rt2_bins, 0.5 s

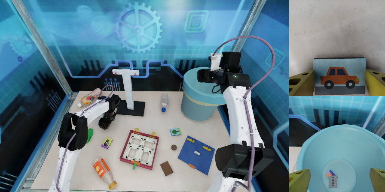R 528 -371 376, 85 -7 -52, -1 -99 12, 73. L 466 213 14, 10 32 -94, 94 -34 -1, 61. Camera -42 -63 807, 69 3 -72, 2 -100 -1

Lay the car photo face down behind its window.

0 110 178 117 155 125 165 53 129 127 153 123 124 127 201
